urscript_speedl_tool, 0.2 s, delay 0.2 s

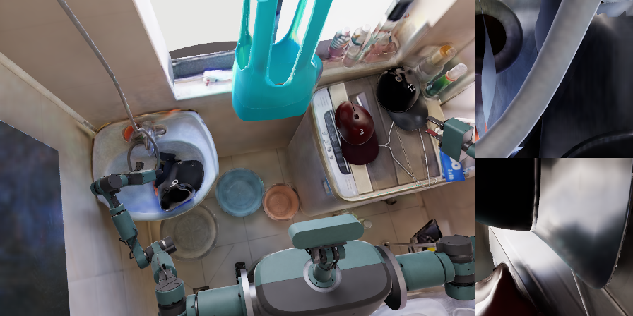R 712 1172 416, -43 56 71, 34 82 -45, 60. L -355 1364 281, 44 82 37, 89 -46 -6, 64. Camera 2127, 0 97 24, 100 0 0

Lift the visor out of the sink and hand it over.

speedl(in_tool([0.000, 0.000, 0.000, 0.00, 0.00, 0.00]), a=5) # right
rq_move(78) # right
speedl(in_tool([-0.004, -0.015, 0.017, 0.13, -0.11, 0.18]), a=5) # left
rq_move(65) # left
